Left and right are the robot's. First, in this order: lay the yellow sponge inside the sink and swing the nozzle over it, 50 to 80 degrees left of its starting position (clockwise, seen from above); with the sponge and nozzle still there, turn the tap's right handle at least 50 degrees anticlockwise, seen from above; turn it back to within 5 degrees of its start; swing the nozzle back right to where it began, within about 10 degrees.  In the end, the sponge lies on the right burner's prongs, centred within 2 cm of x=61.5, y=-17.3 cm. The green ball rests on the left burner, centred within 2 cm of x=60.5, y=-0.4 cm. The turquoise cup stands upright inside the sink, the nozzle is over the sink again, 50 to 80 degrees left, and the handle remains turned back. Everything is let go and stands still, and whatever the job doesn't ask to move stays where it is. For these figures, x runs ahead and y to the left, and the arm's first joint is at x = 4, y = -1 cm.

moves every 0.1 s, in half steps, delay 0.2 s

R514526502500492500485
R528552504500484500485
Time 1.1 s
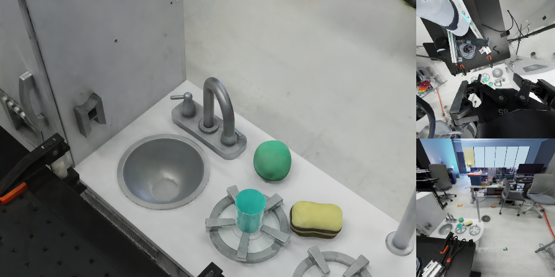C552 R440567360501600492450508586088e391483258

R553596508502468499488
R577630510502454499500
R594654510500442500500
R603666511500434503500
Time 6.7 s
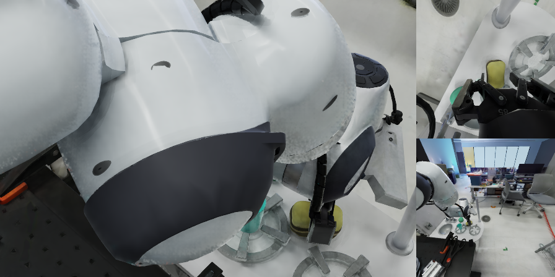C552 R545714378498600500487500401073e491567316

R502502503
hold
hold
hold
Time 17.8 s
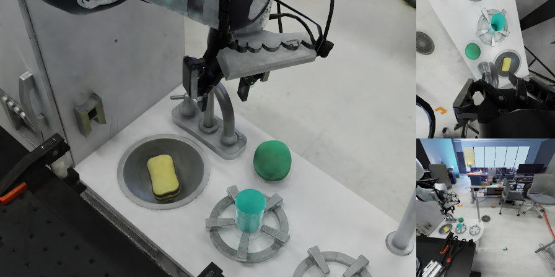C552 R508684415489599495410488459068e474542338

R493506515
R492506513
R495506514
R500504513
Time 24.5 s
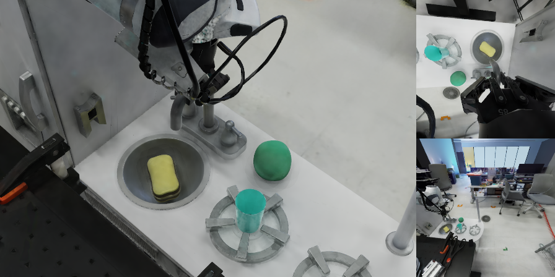C552 R493685420488599510424485563021e464536345

R501500494499504498522
R501500494499504498522
R501500494499504498522
R494502502499502498514
R487506510500500500505
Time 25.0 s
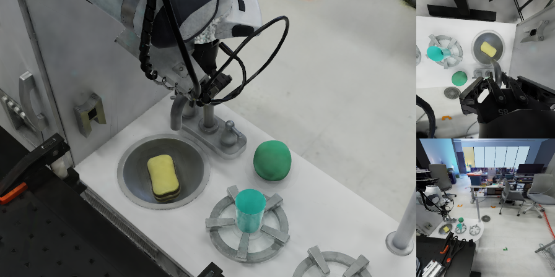C552 R495684419489599509425486564037e464535345

R486508511
R490510510
R496508508
R502508506
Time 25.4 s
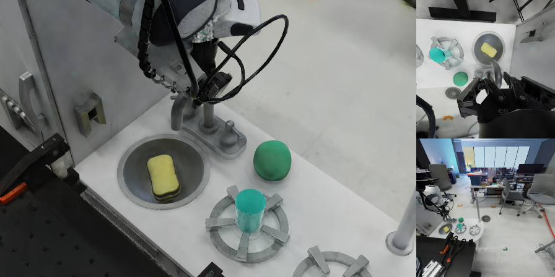C552 R493684419489599509425486564042e463534345

R505508504
R505508504
R505508504
R505508504
R505506504
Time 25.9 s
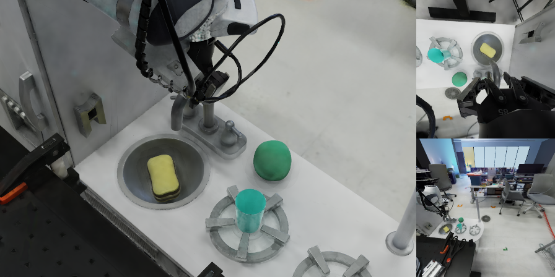C552 R493684419489599509425486564042e463534345

R506484505
R504462505
R512440503502490499500
R520420497500480497500
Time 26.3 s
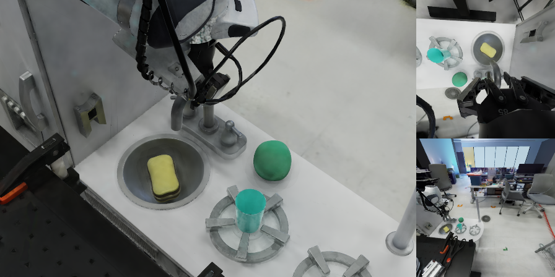C552 R494685420490599509425486565042e463534345

R549424489501454494500
R572434477500430493500
R581472468501412492500
R582508469501404492500
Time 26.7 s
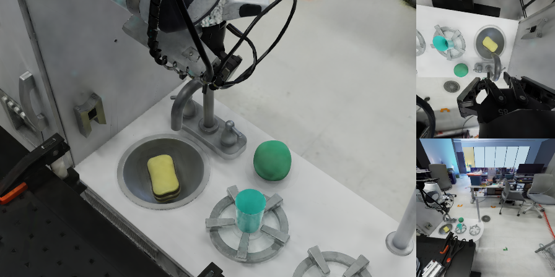C552 R500677422493599511415489551042e465532342

R563544478504402492500
R546574491507400492500
R523596508508398494500
R510608520511398494500
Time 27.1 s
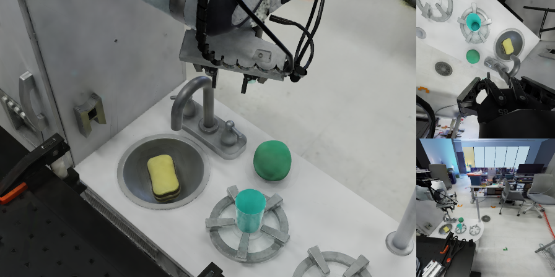C552 R513679417495599510400494507042e472536337

R497612532515406497500
R489612538516412498500
R492600533513436498500
R499586528510458497500
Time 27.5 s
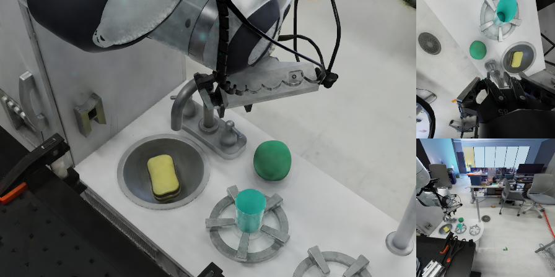C552 R512694418492599511408497460042e478549336

R505564521506476498500
R507544520504486499500
R507526517504490499500
R506514515502492499500
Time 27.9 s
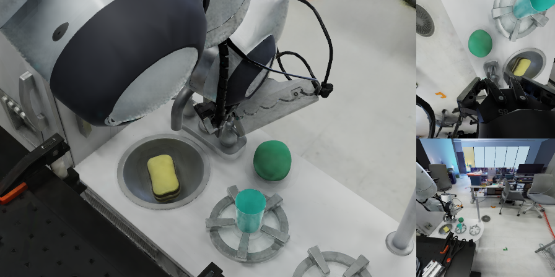C552 R511706420490599513416499447042e479562335

R503506510502492499500
R502502509500494500500
R499500506500494500500
R498500507500494500500
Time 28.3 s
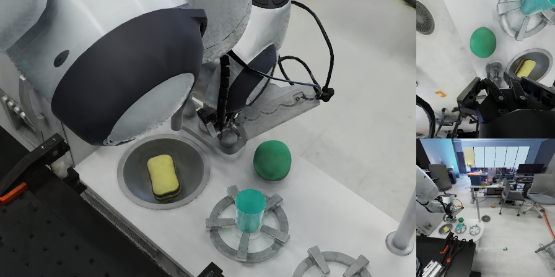C552 R512708421490598515416500446042e478565335

R496500505500494500500
R497500502
hold
hold
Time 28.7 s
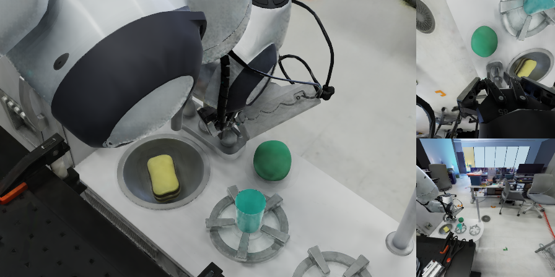C552 R512708422490598515417500445042e478566335

hold
hold
R499498498498500501460
R499498498498500501460
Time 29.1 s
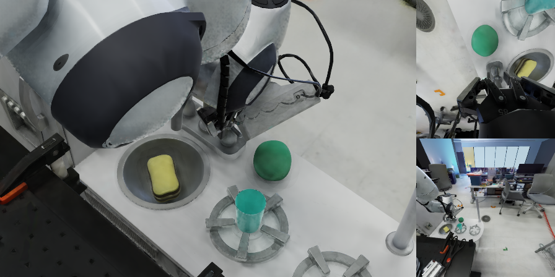C552 R512708422490598515417500444042e478566335

R500498500498500501461
R500498500500500500471
R498500501500500500480
R497500500500500500481
